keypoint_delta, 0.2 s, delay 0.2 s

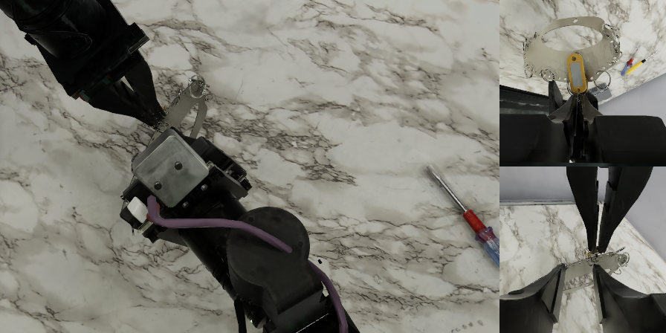R -83 579 256, -63 4 77, 73 -31 61, 34. L -93 550 289, 35 94 0, 78 -29 55, 2. Camera 755, 0 92 38, 100 0 0

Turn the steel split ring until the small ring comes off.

R513496500502474503500513499 L499501501493502497500499503
